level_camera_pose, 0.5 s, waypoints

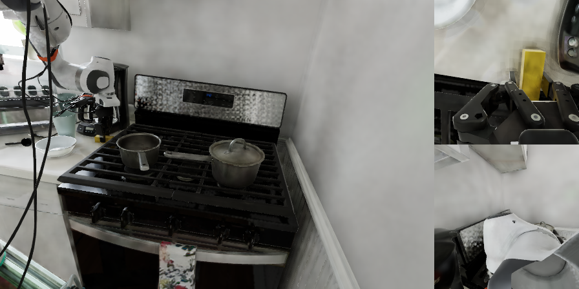R -464 456 959, -7 100 -1, -3 1 100, 42. Camera 480, 4 41 91, 99 -10 0
R384614490493600499497501600042

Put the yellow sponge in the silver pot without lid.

R383615491491600501498499600042
